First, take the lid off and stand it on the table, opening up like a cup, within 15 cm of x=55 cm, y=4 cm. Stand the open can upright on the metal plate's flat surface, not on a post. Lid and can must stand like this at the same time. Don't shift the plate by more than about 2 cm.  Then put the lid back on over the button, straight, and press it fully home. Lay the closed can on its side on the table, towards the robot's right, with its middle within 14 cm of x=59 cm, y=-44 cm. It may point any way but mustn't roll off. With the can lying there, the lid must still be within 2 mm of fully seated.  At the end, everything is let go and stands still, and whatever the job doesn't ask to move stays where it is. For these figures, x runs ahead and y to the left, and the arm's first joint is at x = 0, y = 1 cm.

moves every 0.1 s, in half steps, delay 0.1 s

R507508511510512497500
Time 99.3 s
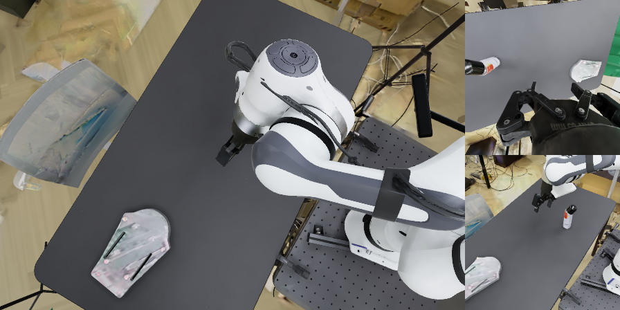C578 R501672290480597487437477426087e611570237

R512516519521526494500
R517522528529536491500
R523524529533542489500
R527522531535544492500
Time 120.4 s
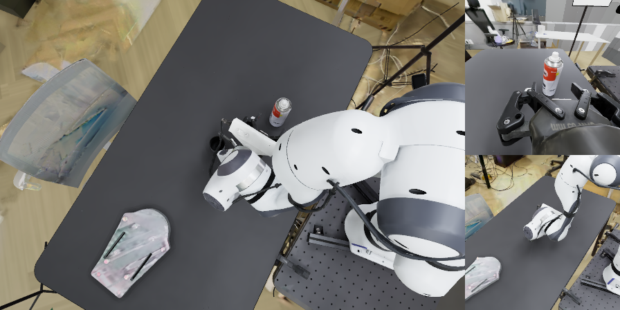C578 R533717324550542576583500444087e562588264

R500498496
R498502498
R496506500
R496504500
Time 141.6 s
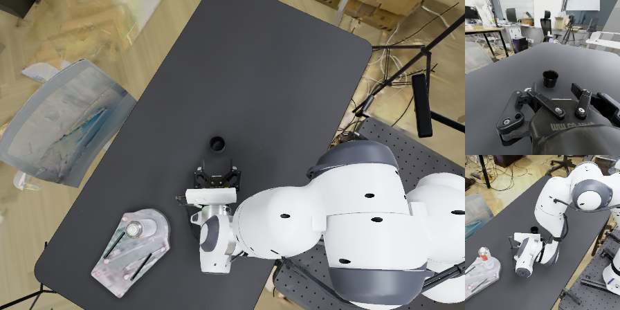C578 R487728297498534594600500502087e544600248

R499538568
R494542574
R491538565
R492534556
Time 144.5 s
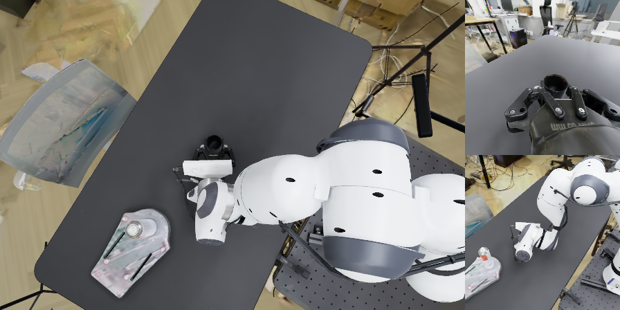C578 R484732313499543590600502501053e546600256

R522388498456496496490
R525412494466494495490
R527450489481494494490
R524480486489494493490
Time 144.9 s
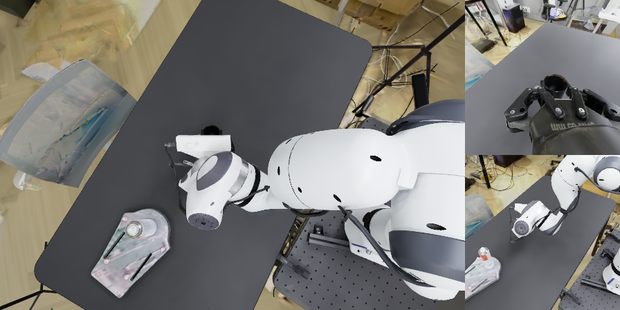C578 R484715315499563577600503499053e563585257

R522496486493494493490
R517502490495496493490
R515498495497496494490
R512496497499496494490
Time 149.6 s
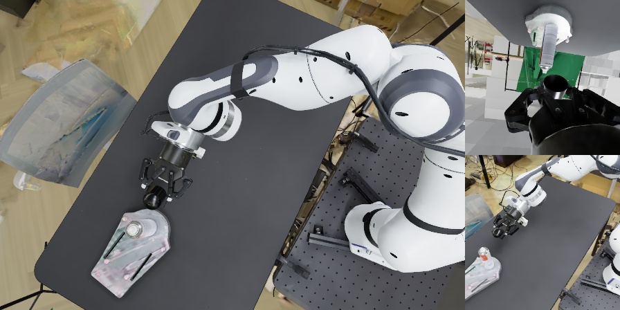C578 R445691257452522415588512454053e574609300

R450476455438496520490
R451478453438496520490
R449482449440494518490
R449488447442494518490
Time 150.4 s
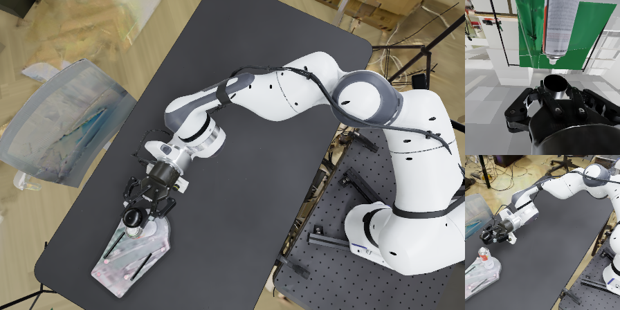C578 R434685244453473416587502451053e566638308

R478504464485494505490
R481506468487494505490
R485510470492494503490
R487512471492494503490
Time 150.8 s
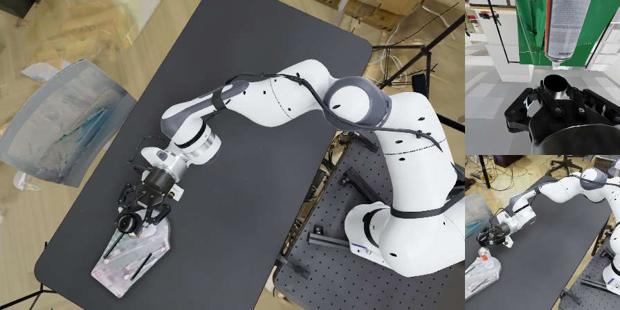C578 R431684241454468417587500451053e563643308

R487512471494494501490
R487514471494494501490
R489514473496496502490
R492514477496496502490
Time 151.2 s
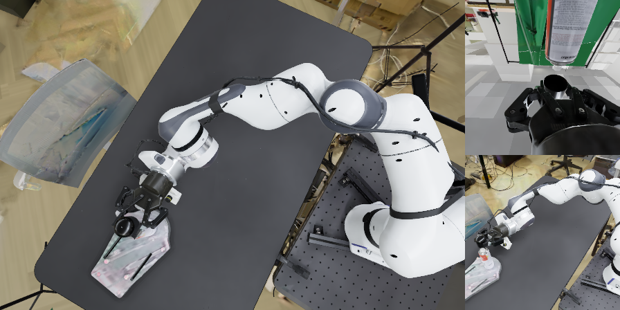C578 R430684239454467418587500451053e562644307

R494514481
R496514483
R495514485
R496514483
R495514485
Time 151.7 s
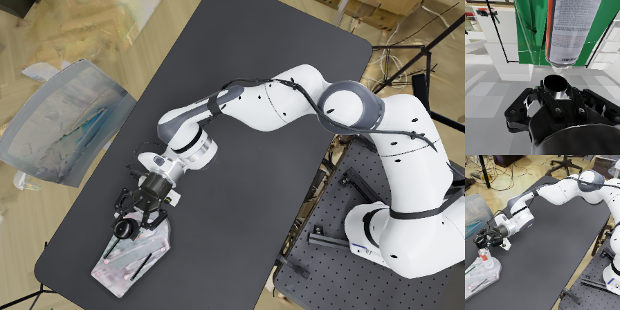C578 R429684238454466418587500451053e561645306

R499512490
R502508496
R504506502
R504502504
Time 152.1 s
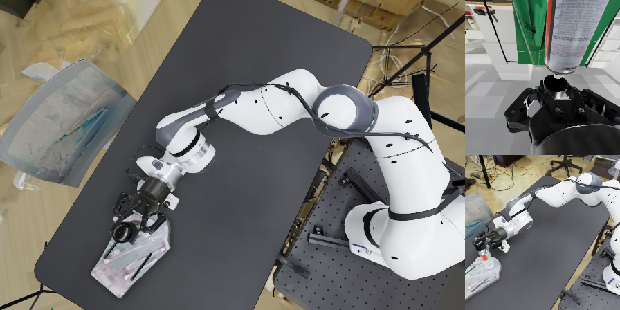C578 R428686236455464418588500452053e559647305

R504500502
R504500498
R504500496
R504500496
R504500496
R504500496
R504500496
R504500496
R504512498
R502526498
R502538500
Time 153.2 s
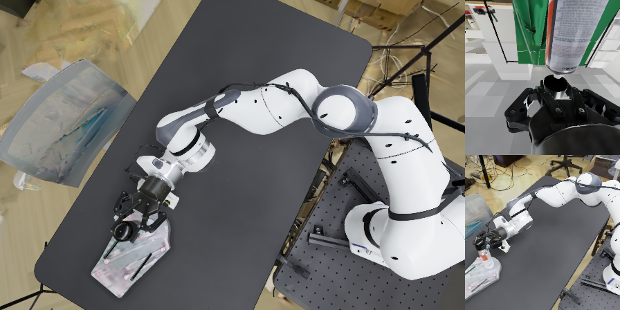C578 R429687236456465418588500453053e559648305

R498544502
R496544504
R492540503
R490530503
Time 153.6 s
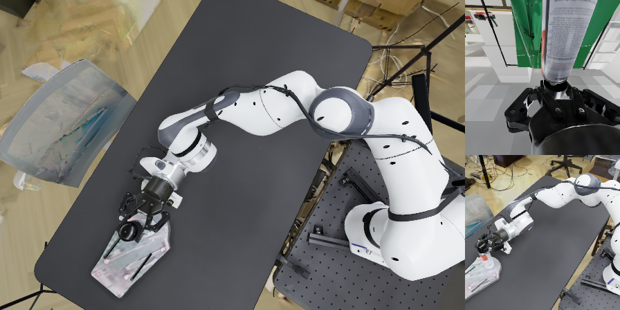C578 R430692236456467416589499454053e558648305

R490524503496502504490e485526488
R490522503496502504490e485522488
R489522505496502504490
R487520505496504504490
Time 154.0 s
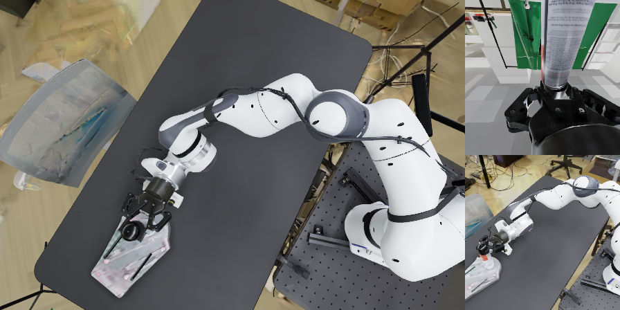C578 R430696236457467416589499455053e557650304

R487520505496506504490
R488526503496506504490
R488528503496506504490
R488530503496506502490
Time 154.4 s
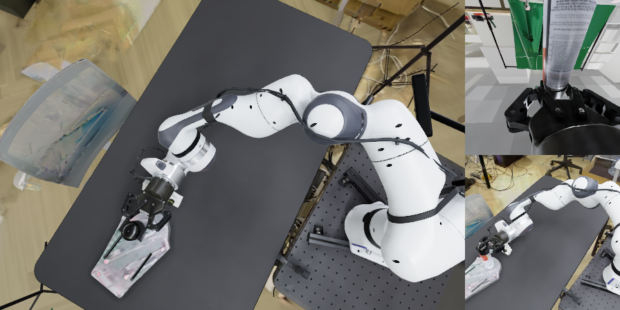C578 R430696236458467415590500456053e556650303

R488530503496506502490e487522489
R490530503496506502490e487520491
R490530501498506502490
R490530501498506500490
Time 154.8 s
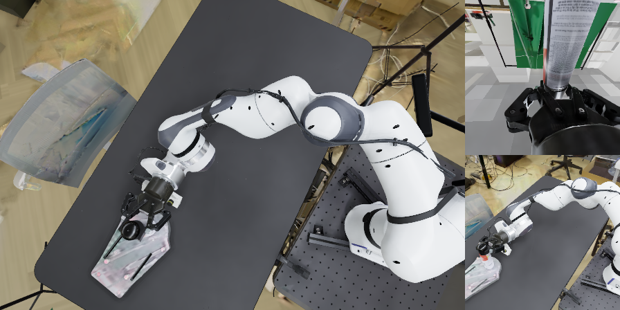C578 R430696236458465416590500456053e555651302

R492530501500506500490
R490520501498506500490
R494516501
R494516499
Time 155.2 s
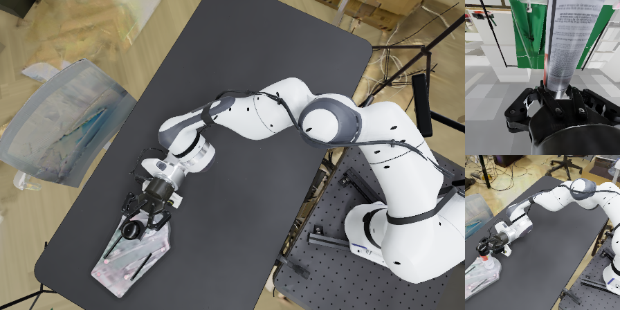C578 R429698236457465417589500455053e554652302

R494516499
R496516500
R496516500
R496516500
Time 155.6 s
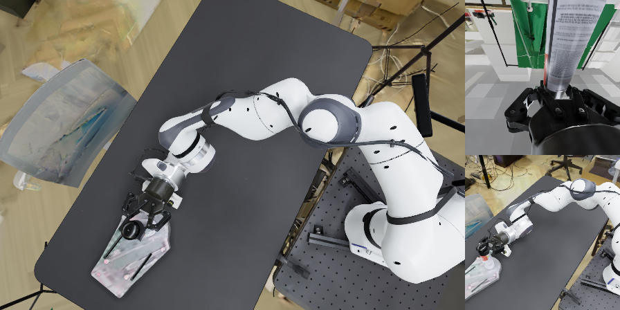C578 R429698236457464417589500454053e554652302

R496516500
R496516500
R496516500
R496516500
R496508500500502498534
R496500500500502498534
R496500500500502498534
R496492500500502500527
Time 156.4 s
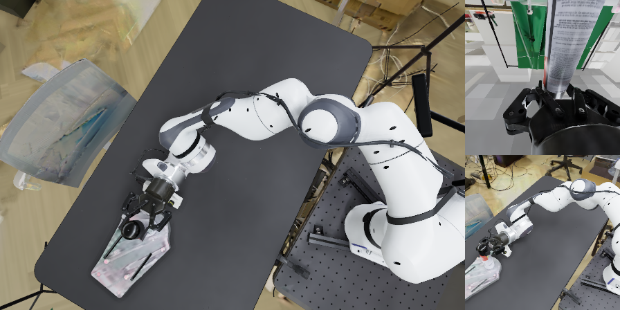C578 R429700236457465417589500454065e554652302

R495492506515502493518
R497498510530502485510
R503508508542500478500
R512514505549496475500
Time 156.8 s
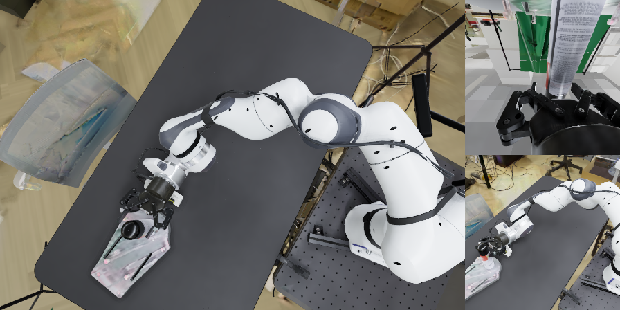C578 R427703237453472416587500451087e554650301

R518534498553494469500
R521554492556494467500
R522562486549494469500
R520560484543494472500
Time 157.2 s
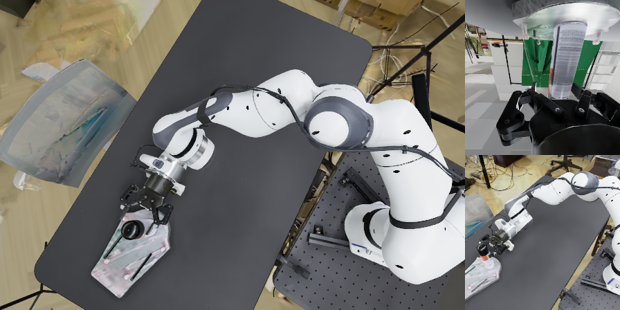C578 R427710239451498413587502451087e554639300

R520542486528494479500
R519524490518496484500
R519508494509496487500
R519500496505498488500
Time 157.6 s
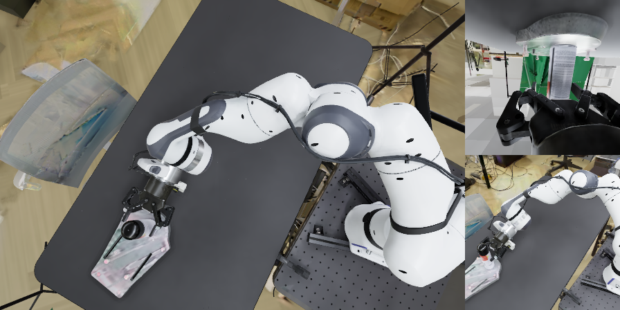C578 R427718238452514413588503452087e551634296

R517496496503498490500
R517494494501498490500
R517492492501496492460
R515490491501496492460
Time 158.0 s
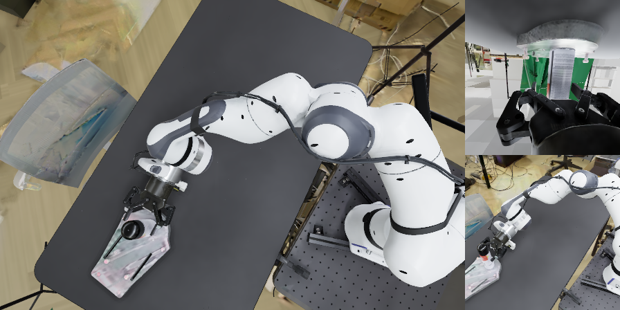C578 R427719238452515413588503452086e551633296

R513490493501498492460
R510490497500498496460
R506492499500500498460
R504494500500500500460
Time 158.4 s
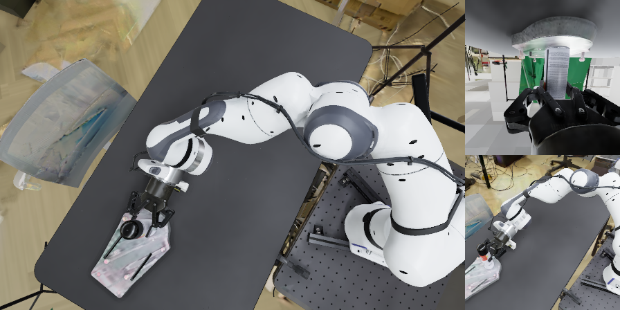C578 R429718237454518413588500453055e551632295

R502494502498500500460
R500494500498500502460
R498494500498500502460
R496494500
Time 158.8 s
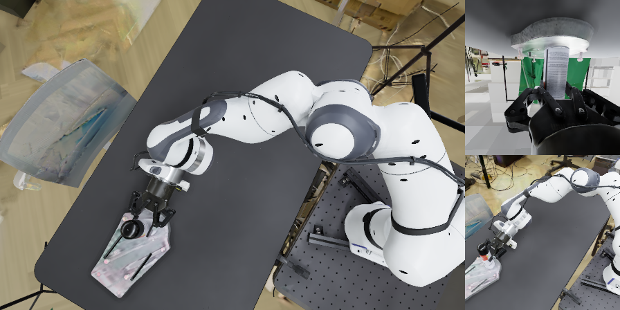C578 R430718238454518413589500454053e552631296

R494494497
R494496497
R496498498
R498484502
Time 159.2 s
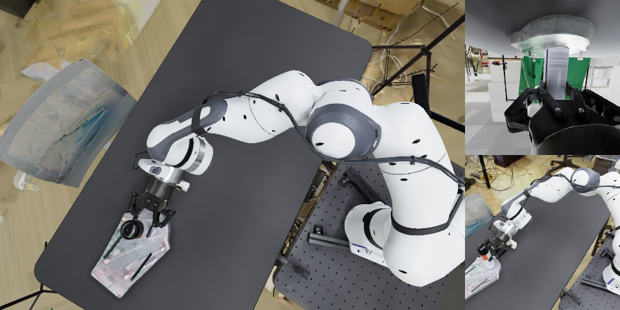C578 R430717237454518413589500454053e552631296

R498470504
R505450515
R514434524
R521434526
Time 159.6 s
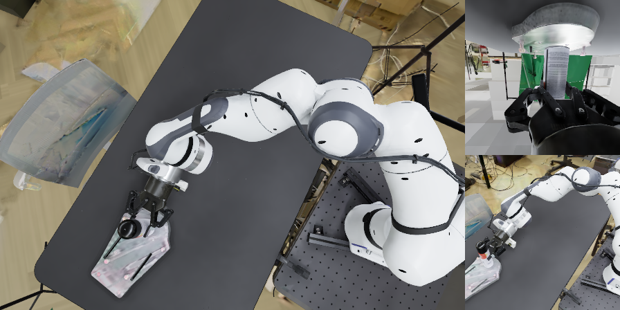C578 R429713238454516413588500453053e553629296

R528440523
R525460513
R520478504
R514488497
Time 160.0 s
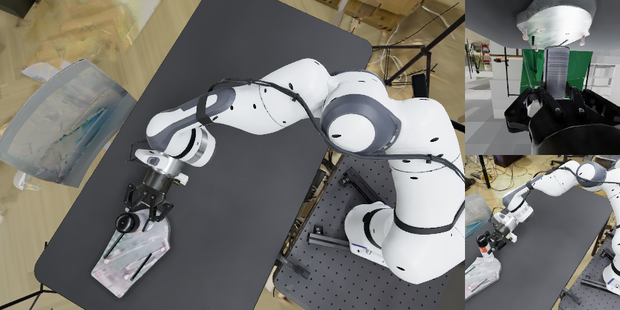C578 R430706242453517413588501452053e557624297

R511492495
R510492497
R508492499
R506492501
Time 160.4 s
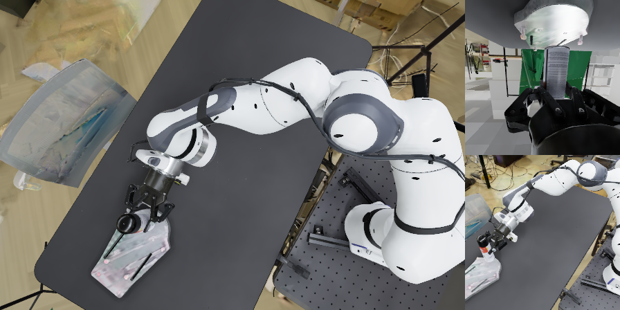C578 R431706241454517413588500453053e557623297

R504494502
R504498502
hold
hold
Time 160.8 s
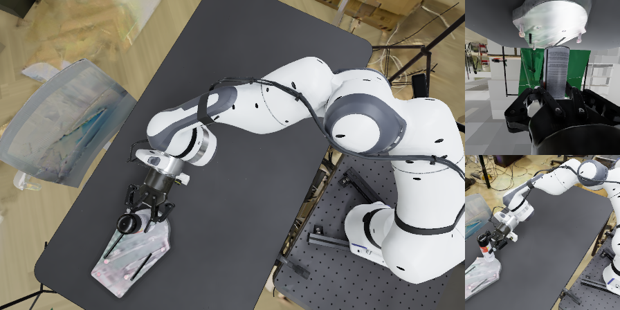C578 R432704241455517413589500454053e557622297

hold
hold
hold
R496500498
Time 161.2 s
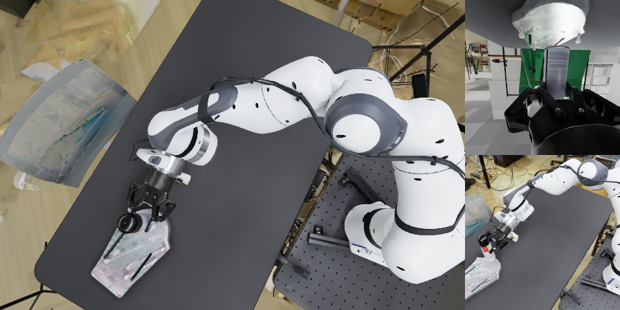C578 R432705242454517413589499454053e557622297

hold
hold
hold
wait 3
R513506527506504497490
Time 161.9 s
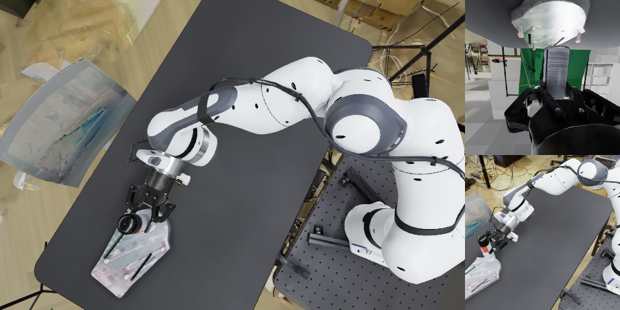C578 R432705241454517413589499454053e557621297

R529510553511506491490
R545514573516508486490
R544508561513506487490
R552508562514506483490
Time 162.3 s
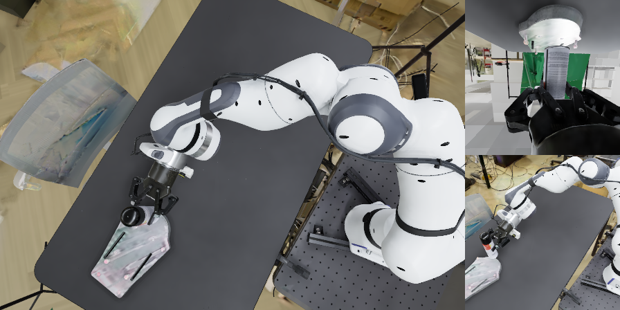C578 R434706247453521414588500452053e559619296

R558512562514506481490
R565518569516506478490
R555516554514504481490
R557516556514504479490
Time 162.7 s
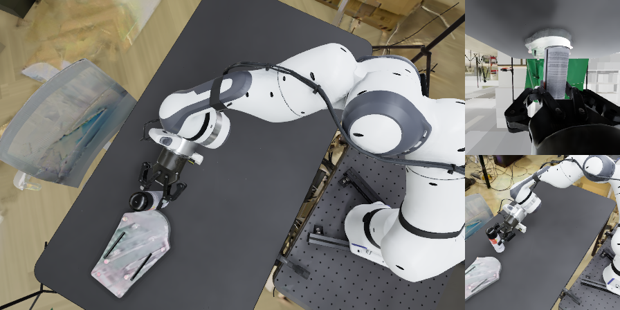C578 R440707259451530418585498448053e563612296

R560518558516504480490
R566522565519504476490
R555520552514504479490
R557520554514504479490
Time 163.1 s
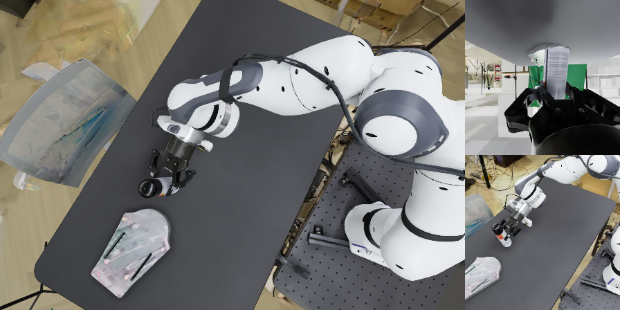C578 R447708269451540422584495445053e567607294

R561522556516504480490
R566526565518504478490
R555522550514504481490
R557522554514504481490
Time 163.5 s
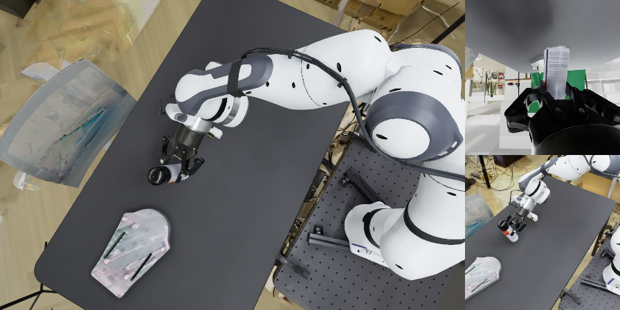C578 R452710277452548426582494443053e570603293

R559524556514506479490
R566526567516506478490
R553524550514504481490
R555524552514504479490
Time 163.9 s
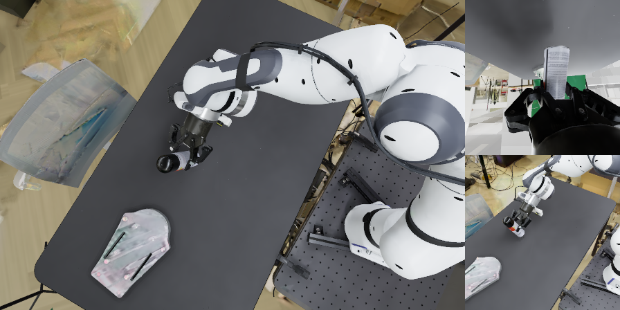C578 R459711287454556431580492440053e572600291

R559526556514506477490
R564528565516506478490
R553526550514506481490
R553526552514506481490
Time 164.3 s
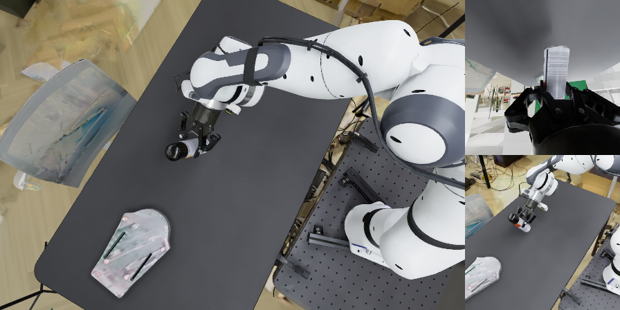C578 R467713299457565437577491437053e574597290

R557530556516506480490
R562532567519506476490
R551530551514506479490
R549530553514506481490
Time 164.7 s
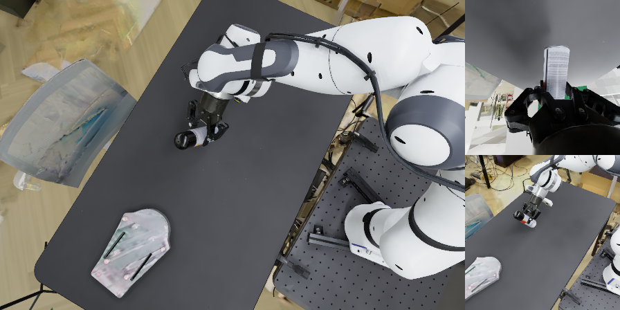C578 R474714308460572443575490434053e576595289

R550532557516506480490
R557536568518506478490
R545534553514506481490
R543534555516506482490
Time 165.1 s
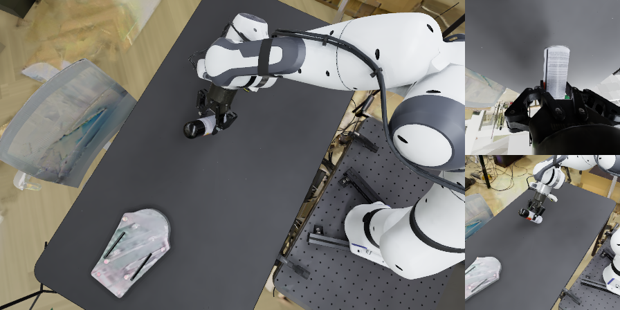C578 R481715318464578450572489431053e577593288

R542534561516506480490
R549536571518506478490
R537532556514506481490
R538534558516506482490
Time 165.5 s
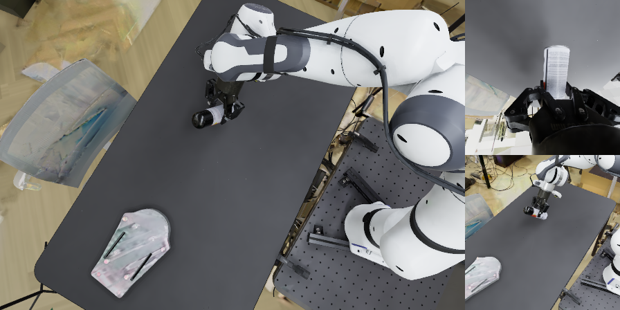C578 R488717327468584456569489429053e578593287

R542536563516506482490
R549540573518506478490
R538536558514506481490
R538536560516506482490
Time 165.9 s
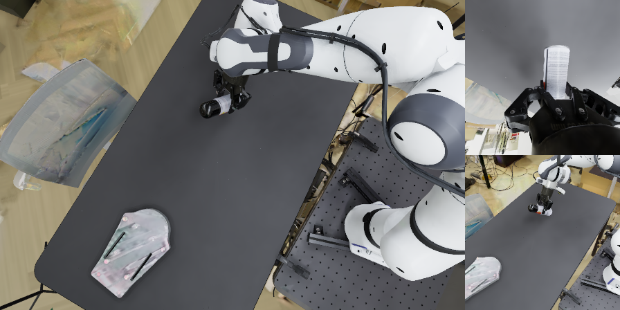C578 R494718337474589463566489426053e578593288

R540538564516506482490
R545542575518506480490
R534540558514506483490
R536544562516506484490
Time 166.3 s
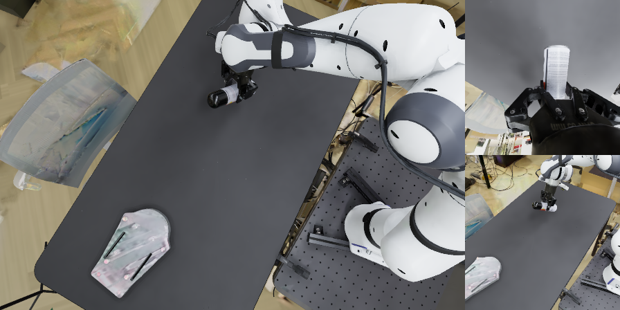C578 R500719346478593470564490423053e578593288

R539548566516506482490
R544552577518506478490
R532550562514506483490
R532552566514506483490
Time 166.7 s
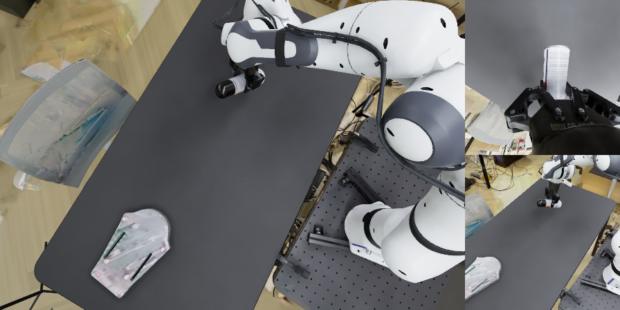C578 R508719356485597478560491420053e578593288

R535556572516506482490
R542558583518506480490
R532556566514504483490
R531556568514504483490
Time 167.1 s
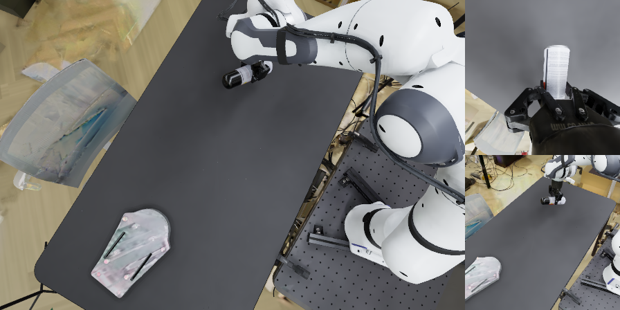C578 R514721365491598485557493418053e577595289

R535558572516506482490
R542558583518506478490
R532556566514504481490
R533558568514504481490
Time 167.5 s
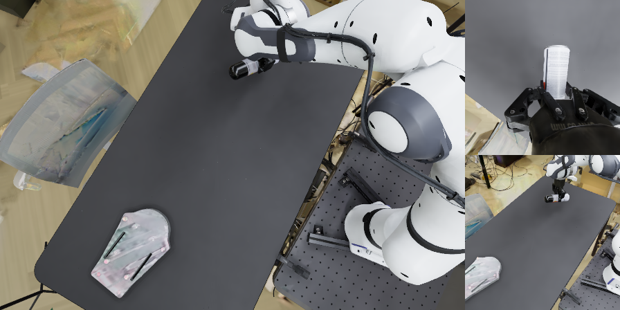C578 R520722374497600492554495416053e576597291

R537560574516504482490
R544562583518506480490
R533560568514504483490
R533566568514504483490
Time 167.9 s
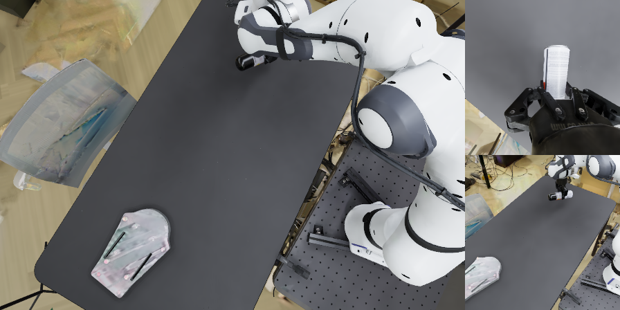C578 R527723385505600500551497414053e574601293

R533570570514504483490
R532570566514504483490
R528580559511502487490
R521584548509500489490
